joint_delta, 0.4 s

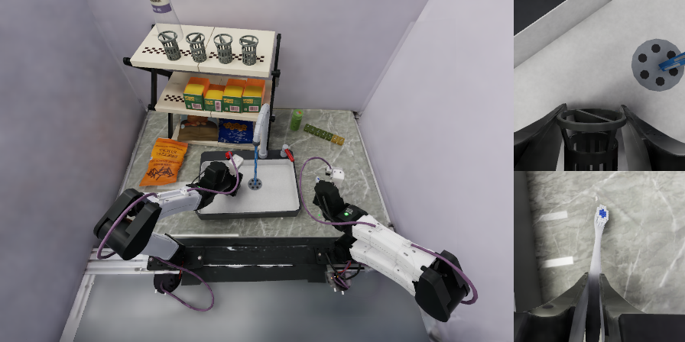R joints 33 46 16 -12 35 29, 233 -251 70, 84 -15 -53, -18 -98 -1, 12. L joints -35 84 31 15 0 1, 299 101 49, 66 -46 -60, -57 -82 1, 58. Camera -131 33 864, 51 -3 -86, -3 -100 2

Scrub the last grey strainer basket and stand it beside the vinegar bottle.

R457588531445422533488 L502508496495492498517
